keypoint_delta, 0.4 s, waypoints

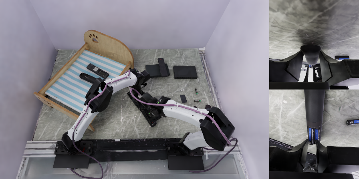R 113 907 322, -13 96 23, 86 -1 51, 20. L 57 941 428, 13 97 -21, 86 0 51, 41. Camera 958, 1 86 50, 100 -2 0

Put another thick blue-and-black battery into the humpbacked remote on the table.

R497493500503500499495501495 L500500500465500479535500521
